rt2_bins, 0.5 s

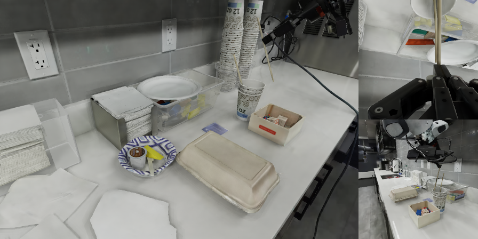R 545 -215 290, 70 12 -71, -15 99 2, 5. Camera 405 528 422, 44 -72 -53, -84 -54 4

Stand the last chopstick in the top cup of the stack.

0 148 123 98 131 114 127 255
